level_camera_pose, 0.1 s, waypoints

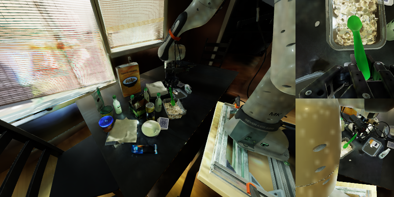R 162 430 648, 2 90 -43, -100 -1 -7, 22. Camera 551, -3 61 79, 100 5 0
R541608412502590457400499493022

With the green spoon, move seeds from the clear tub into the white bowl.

R542607413505590456400501492001
